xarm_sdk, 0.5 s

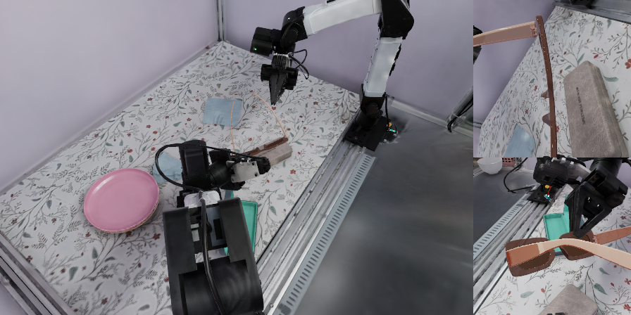R 224 -121 203, -35 88 -32, 93 36 -1, 2. L 201 45 138, -10 -95 -30, -55 30 -78, 3. Camera -42 428 714, 36 -50 -79, -81 -58 0
right.set_servo_cartesian([223.9, -120.7, 202.7, -178.5, -71.2, 109.8])
right.set_gripper_position(22)
left.set_servo_cartesian([200.8, 45.0, 137.9, -111.3, -33.4, -173.7])
left.set_gripper_position(31)

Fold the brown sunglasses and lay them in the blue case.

right.set_gripper_position(25)
left.set_servo_cartesian([202.1, 0.4, 160.2, -97.0, -1.9, -199.9])
left.set_gripper_position(0)
